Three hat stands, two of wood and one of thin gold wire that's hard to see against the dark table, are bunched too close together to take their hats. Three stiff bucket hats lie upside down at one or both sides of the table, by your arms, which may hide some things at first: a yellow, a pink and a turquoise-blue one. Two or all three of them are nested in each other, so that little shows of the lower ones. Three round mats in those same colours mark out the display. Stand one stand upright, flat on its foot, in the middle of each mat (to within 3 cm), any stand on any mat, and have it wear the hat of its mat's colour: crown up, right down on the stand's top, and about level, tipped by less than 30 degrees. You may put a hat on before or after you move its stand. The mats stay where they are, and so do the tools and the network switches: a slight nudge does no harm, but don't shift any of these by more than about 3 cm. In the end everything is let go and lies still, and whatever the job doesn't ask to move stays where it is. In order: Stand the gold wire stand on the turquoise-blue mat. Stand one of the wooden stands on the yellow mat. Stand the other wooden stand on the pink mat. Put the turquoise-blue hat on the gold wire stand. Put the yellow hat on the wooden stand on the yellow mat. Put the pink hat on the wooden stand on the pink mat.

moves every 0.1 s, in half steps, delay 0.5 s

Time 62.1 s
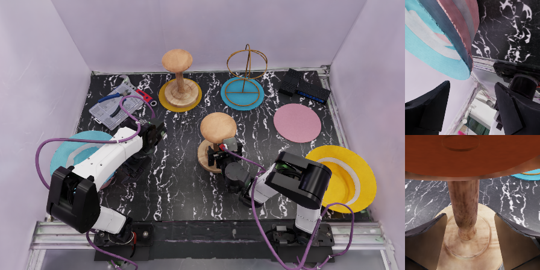C560 R510715369474509596596499527069 L422704334441580504573556461063

hold
hold
hold
R501502498500500500460
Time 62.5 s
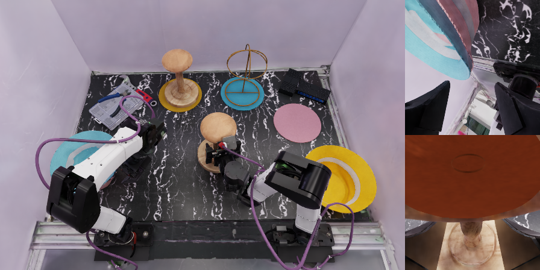C560 R508713370473506596596501527069 L422704334441580504573556461063

R501502498500500500460
R500502500500500500460
R500502500500500500469
R500502500500500500470
R500502500500500500470
R500502500500500500470
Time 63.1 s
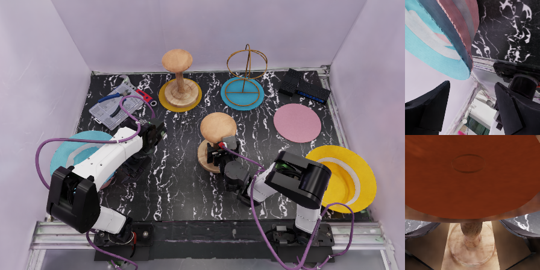C560 R508713370473506596596501527045 L422704334441580504573556461063

hold
hold
hold
hold
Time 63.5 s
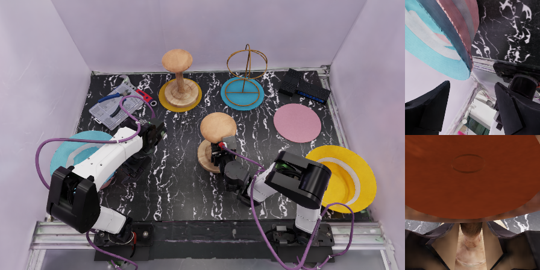C560 R508713370473506596596501527031 L422704334441580504573556461063

R501480498
R501460498
R503432500
R503406500
R499410502
R492416504507498510490
R488428506511500515490
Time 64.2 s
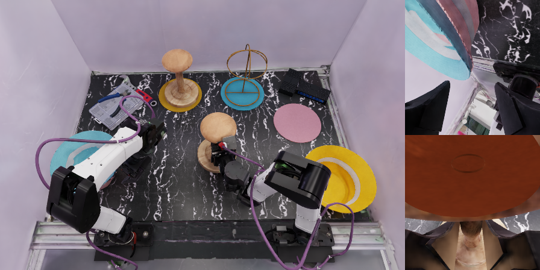C560 R508713370473506596596501527031 L422704334441580504573556461063

R490434507513500517490
R487426508515500521490
R487422511515500523490
R487424508515500523490
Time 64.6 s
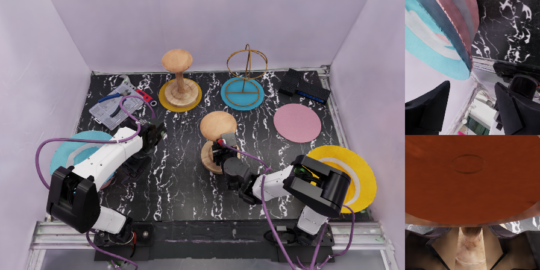C560 R510710369474513596596495527031 L422704334441580504573556461063

R490432507515500521490
R494454505511500515490
R498480503505500506490
hold
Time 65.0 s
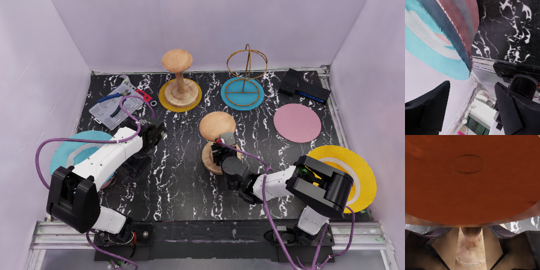C560 R510710368473516595596493528031 L422704334441580504573556461063

R500504500
R500504500
R500504500
R502504501
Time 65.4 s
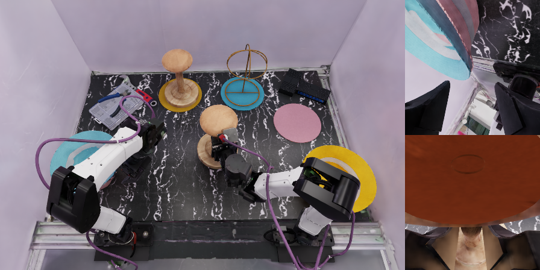C560 R508701369472507596596501528031 L422704334441580504573556461063

R500504500
R500504500
R500504500
R500504500
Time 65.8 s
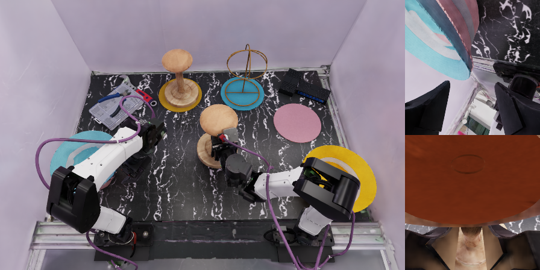C560 R508701370472506596596501528031 L422704334441580504573556461063

R500504500
R525502513498510499490
R549498528500518500490
R575494540500528500490
R590488546499534502490
R588488539499534502490
R589490535500534500490
R589496535500534500490
R592498537498534499490
R568500525498526499490
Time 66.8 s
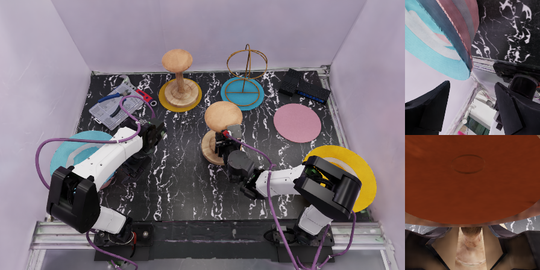C560 R514701374479507598598500521031 L422704334441580504573556461063

R570496523497526500490
R568492525499526502490
R581488532499530502490
R595488537500536503490
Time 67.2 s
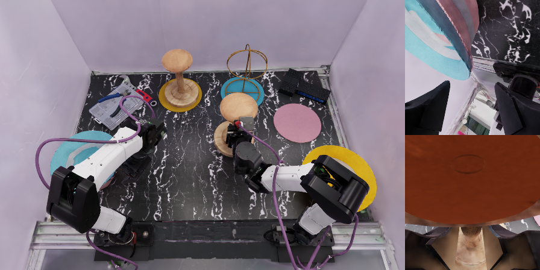C560 R527698380496506600600501504031 L422704334441580504573556461063

R599490535499538502490
R595492532499536502490
R592496530499534502490
R592498530499534502490
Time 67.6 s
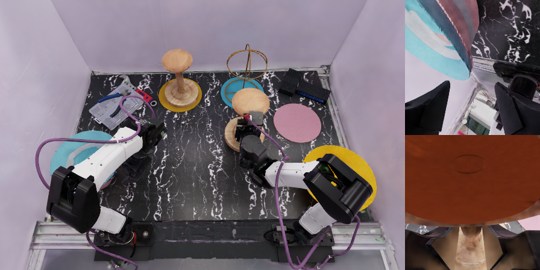C560 R537698385508507599600500492031 L422704334441580504573556461063

R592504530497534500490
R591510532496534499490
R591518532494534498490
R589526530491534499490
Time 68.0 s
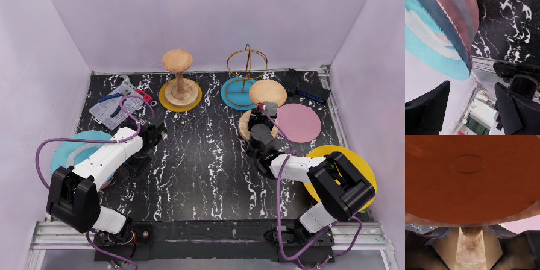C560 R552695391526506596597500474031 L422704334441580504573556461063

R590534529491532499490
R590536529493532500490
R589538528493530500490
R587546526494530501490
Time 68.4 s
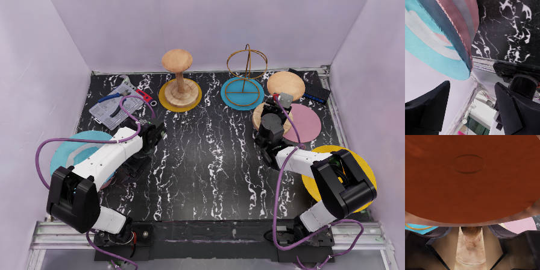C560 R566691396542504591591503458031 L422704334441580504573556461063

R581550524497528500490
R566550521499522502490
R549554514500518503490
R535552510502512501490
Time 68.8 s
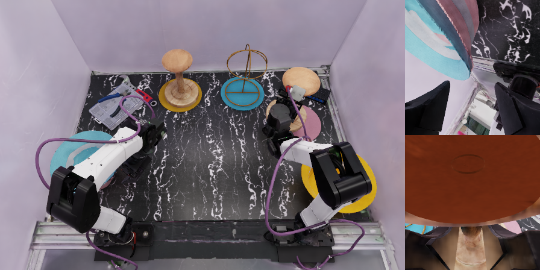C560 R581693401556505582582501443031 L422704334441580504573556461063

R524544508505510504490
R515542506505508504490
R509536501505506504490
R506532499506504502490
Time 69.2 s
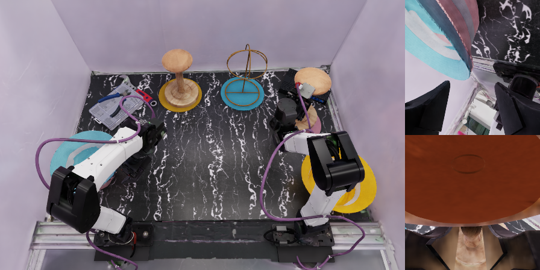C560 R593699405567507574574499433031 L422704334441580504573556461063

R504526498506504502490
R505528496503504502490
R505532494
R506538492
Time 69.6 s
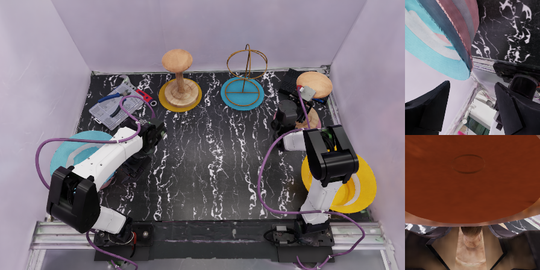C560 R596705406569508572572498431031 L422704334441580504573556461063

R506542492
R506540492
R507534490
R505528489
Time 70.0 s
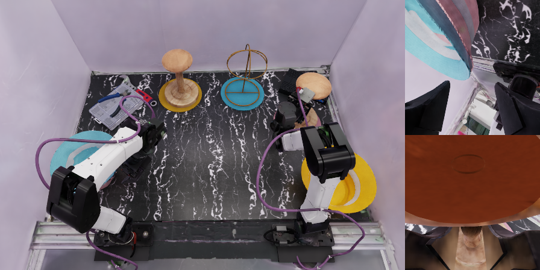C560 R596707407569506572572500431031 L422704334441580504573556461063

R505524489
R507526488
R507526488
R505526489
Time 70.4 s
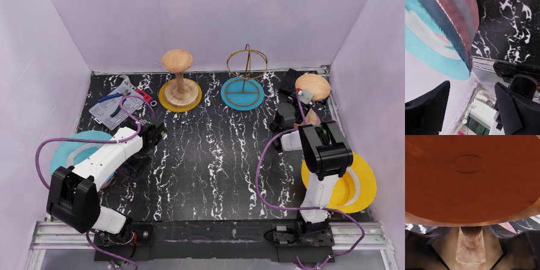C560 R596709408569506572572500431031 L422704334441580504573556461063

R505524489
R504518491
R503512492
R502506494
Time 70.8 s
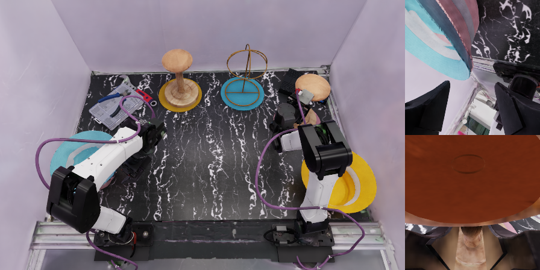C560 R596709408569505572572501431031 L422704334441580504573556461063

R501506496
R501506496
R500506497
R501506498
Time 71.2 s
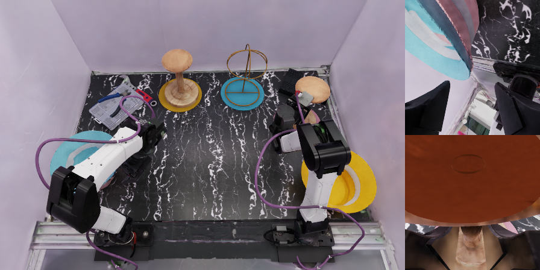C560 R597711407570506571571501430031 L422704334441580504573556461063

R501506498
R501506498
R500506497
R501506498
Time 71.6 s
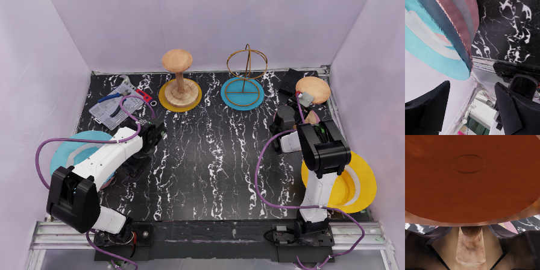C560 R597711407570506571571502430031 L422704334441580504573556461063

R501506498
R500506497
R500506497496500499534 L500500500500500500467
R501506498496500499534 L500500500500500500467
R501506498496500499532 L500500500500500500475
R500506497
R498506499
R498506499
R498504499
L484504508
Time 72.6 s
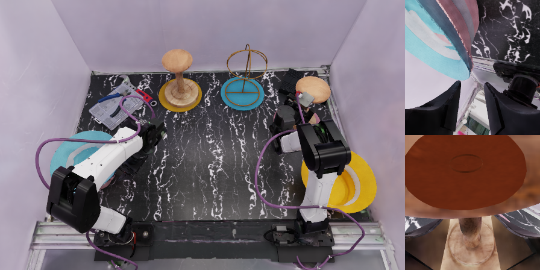C560 R597711407570506571571502429062 L422704334441580504573556461032

L469506515
L459506522
L455504524
L462500525504504501500
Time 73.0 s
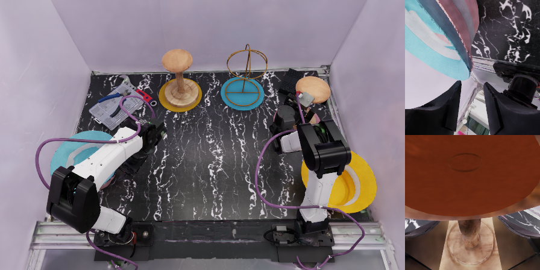C560 R597712406571506571571501429064 L422704334441580504573556461031

L471498523505506504500
L476498520510508500500
L478498516514510498500
L482500511522514494500
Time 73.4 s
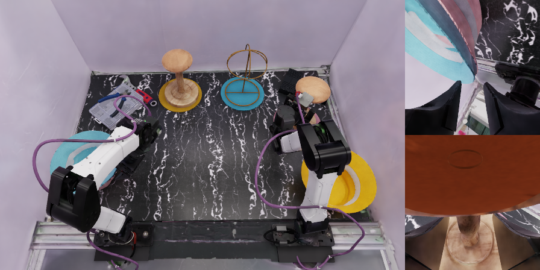C560 R597712406571507570571500429064 L418705335441581502574554461031

L486498512530518490500
R489500495499500502500 L489502515534520488500
R481498486496500505500 L490504517532520486500
R472498474493500510500 L493506520532520484500
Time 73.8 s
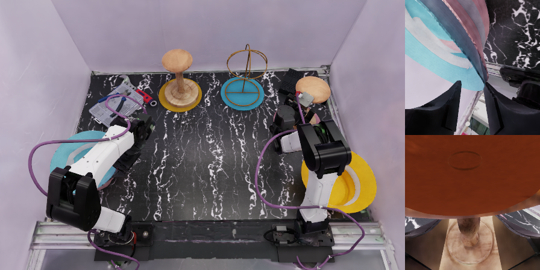C560 R597712406571507570571500429064 L415707338442582502574554460031

R465498467491500513500 L497506520533520482500
R470502473490500510500 L502504521527516487500
R473512473487502511500 L504502522525516486500
R478522472484504508500 L505504524521516488500
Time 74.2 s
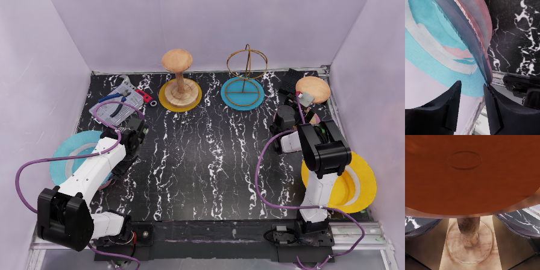C560 R597712406571507570571500429064 L413707337446583516573555460031

R477522471484504508500 L504504522522514486500
R480516476488504506500 L505502521521512488500
R485514479489504505500 L505500521518510489500
R489514482490506503500 L506502519517510490500
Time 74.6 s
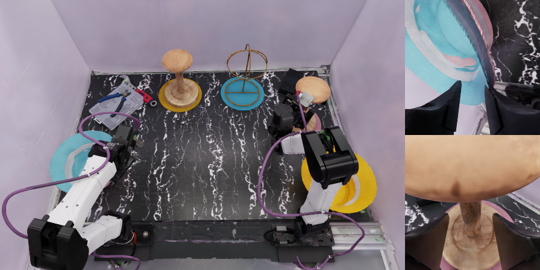C560 R593708403569512572572504430064 L411708336453583529573555460031

R487510481490504503500 L504502518517510490500
R486504482493504502500 L504502518519510491500
R485498484495504504500 L504502518517510490500
R489498487496506502500 L504500518516508492500
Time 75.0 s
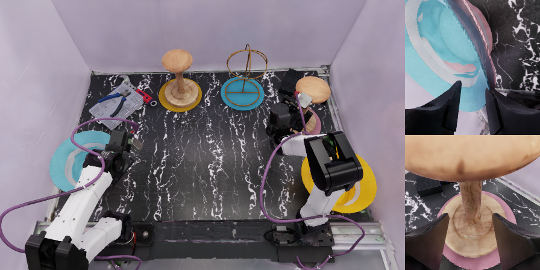C560 R589709400568518571572503431064 L411709337459583537573555460031

R493500492497506500500 L504500518512506494500
R497500498 L505500516509504494500
R497496500 L504498515508502496500
R498492503 L504498515508502496500
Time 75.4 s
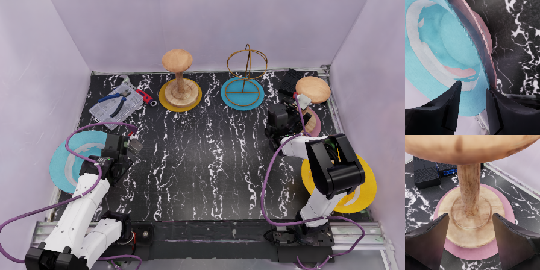C560 R588711397567523570572502430064 L411710337463582543574555460031

R498492503 L504498515508502496500
R498492503 L503496512507502498500
R498492506 L503496510507500498500
R499496504 L502496507
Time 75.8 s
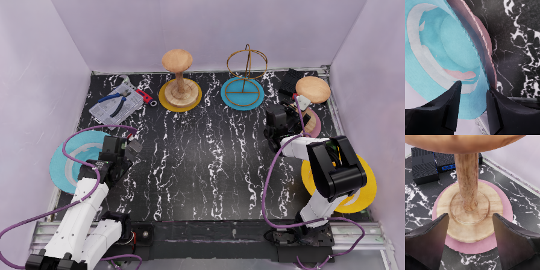C560 R587712396567525569571501430064 L411710337465582546573554459031

L500498503
R500506500
R500508500
R499506502
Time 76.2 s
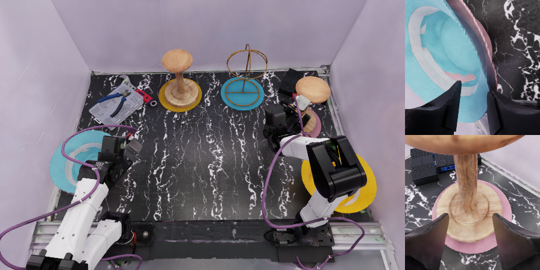C560 R587711395569524569570501429064 L411710338466581548574554460031

R499506502
R499506502
R499504502
hold
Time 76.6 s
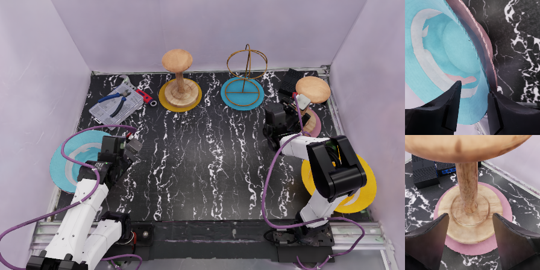C560 R587710396569523568570502428064 L411710339467580549574555461031

hold
hold
L514508491497500500469
L530516482498500499469
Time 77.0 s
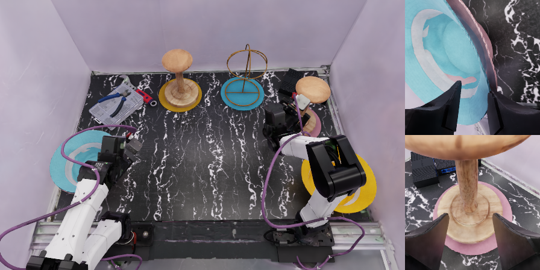C560 R587710396569524568570501428064 L411710339467580549574555461031

L526514482499498502480
L513508485
L501504486497494500500
L498504486496496499500
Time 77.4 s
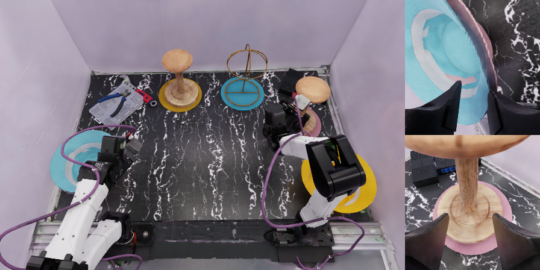C560 R587711396569524568570501428064 L411710339467580549574554461026

L498478486
L499454487
L499422487
L499394492
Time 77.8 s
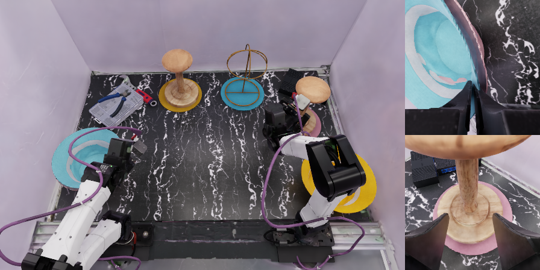C560 R587711396569524568570501428064 L415711339468580551574555461001

L498382496
L497386490
L495424486495498504500
L495458484492498504500
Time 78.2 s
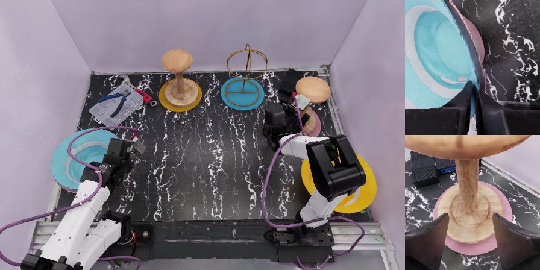C560 R587711396569524568570501428064 L415709337467581549574554461001

L495484484492498504500
L495488489495498504500
L498484496
L497482500
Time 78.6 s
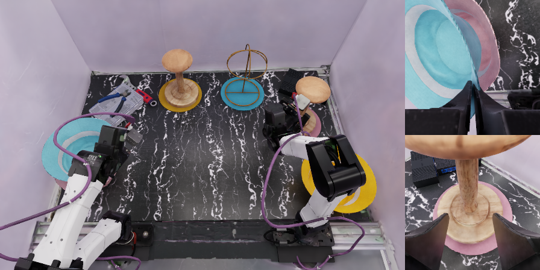C560 R587711396569524568570501428064 L415693339468580551575554462001

L499482502
L496486502
L496492502
L496496499
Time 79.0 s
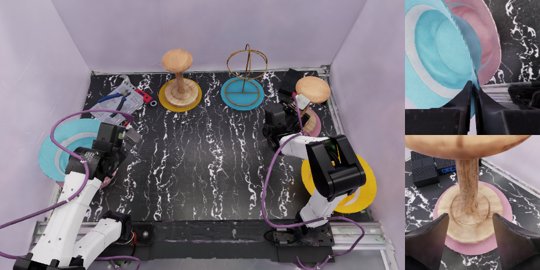C560 R587711396569524568570501428064 L415691337468582548575553460001

L496498499
hold
hold
hold
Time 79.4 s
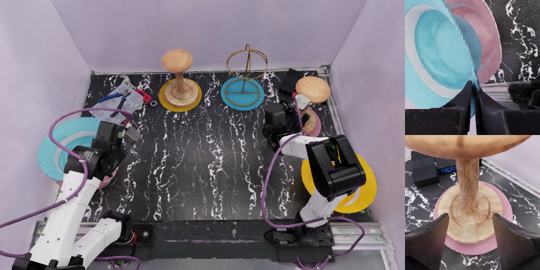C560 R587711396569524568570501429064 L415689337468581549575553461001

hold
R501500498500500500481 L506472502506500495500
R501500498500500500481 L512444504511498488500
R500500500500500500486 L523418509517496480500
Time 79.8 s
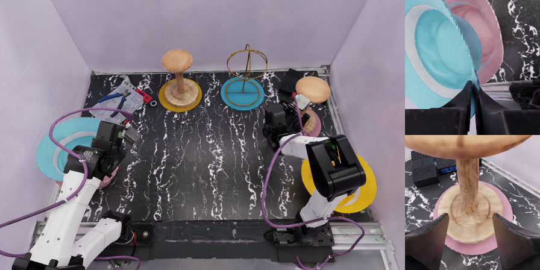C560 R587711396569524568570501429064 L415689337467581548574554461001

L532416511519494474500
L536436509513496472500
L548448513510498465500
L559454521509500460500
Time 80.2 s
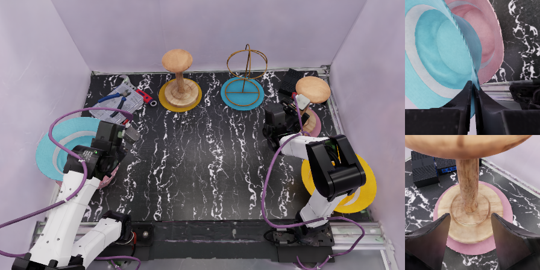C560 R587711396569524568570501429053 L415687337467580549575554462001

L557464520508500461500
L568468529509502457500
L575470533509502454500
L569476531507504460500
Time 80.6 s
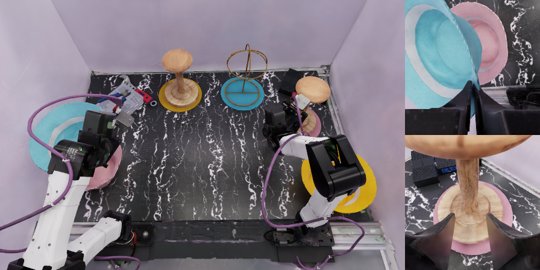C560 R587711396569524568570501429045 L417672340472576559581552472001

L576474538509504457500
L581474542510504453500
L574474541512504457500
L581466552514504453500
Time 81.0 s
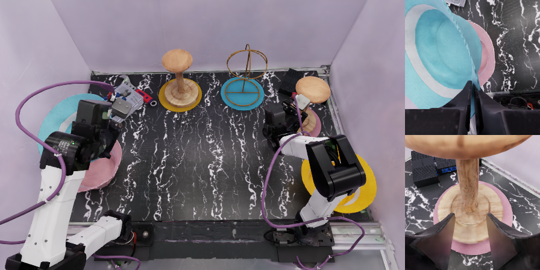C560 R587711396569524568570501429045 L424664344484576564590538477001

L588462556516504450500
L580462553516506455500
L586460558516506450500
L590456560518506449500
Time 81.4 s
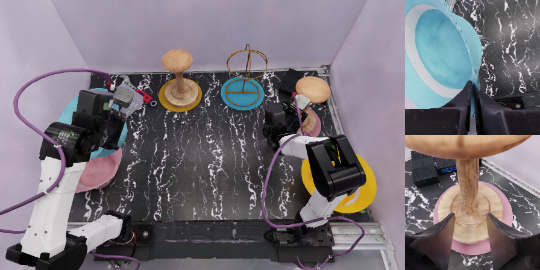C560 R587711396569524568570501429045 L431661347495576565594525478001

L582456554517506453500
L588452559518508451500
L592448560518508449500
L584450554518508451500
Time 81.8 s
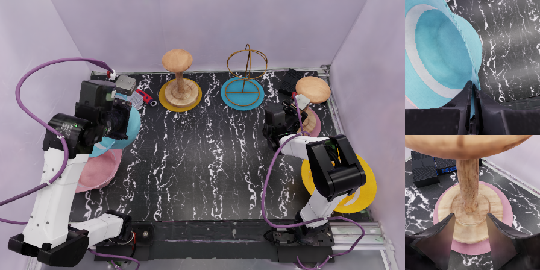C560 R587711396569524568570501429045 L440658353506573568598510480001

L589444558518508449500
L591440559517508446500
L584444554518510451500
L589440558518510449500
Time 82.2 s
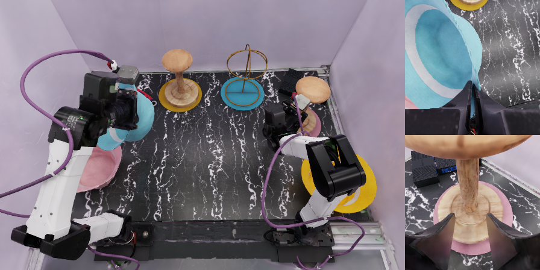C560 R587711396569524568570501429045 L448656359518569571598493482001

L591434559519510447500
L584438551518512451500
L586434555516512450500
L589428555519512447500
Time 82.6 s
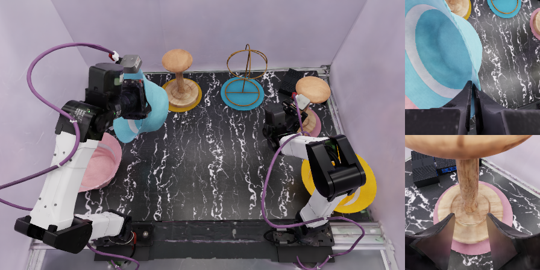C560 R587711396569524568570501429045 L457652366529562573595476483001

L581430549518512451500
L585424550519512450500
L585420550519514447500
L577424544518514451500
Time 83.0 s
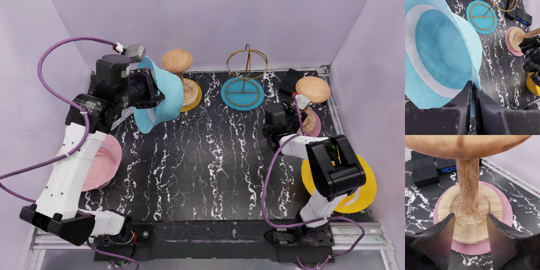C560 R587711396569524568570501429045 L466648374539553575589459482001

L579418545520514448500
L580412546522514446500
L572414537521514451500
L577414541520514448500
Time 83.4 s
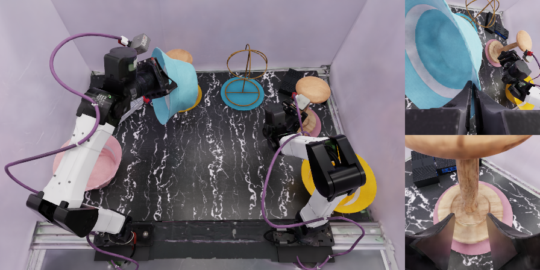C560 R587711396569524568570501429045 L475644381548543577581444482001

L577412541522514446500
L566412531523514452500
L570410533523514448500
L571406535523514445500
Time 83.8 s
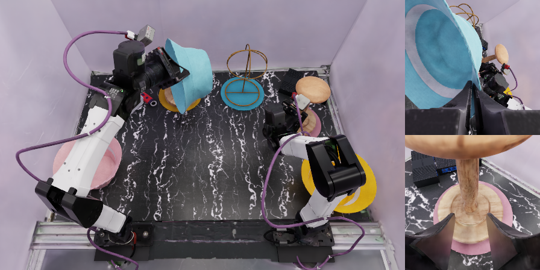C560 R587711396569524568570501429045 L484640389555532577568430480001

L560410526523514452500
L562414528524514450500
L557416527522512449500
R497498490493498500500 L557414527523512448500
